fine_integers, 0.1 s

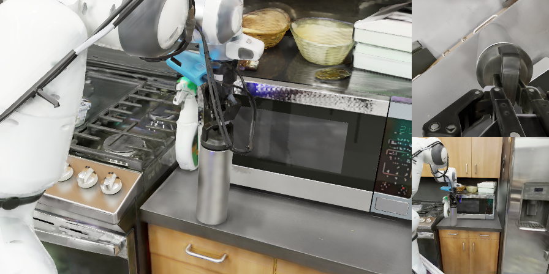R 573 282 244, 0 0 -100, 15 99 0, 19. Camera -93 -521 780, 54 69 -47, 79 -62 0
57339,28219,24443,2431,31288,17,1890

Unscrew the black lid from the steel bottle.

57561,29510,25356,6276,30404,-242,0
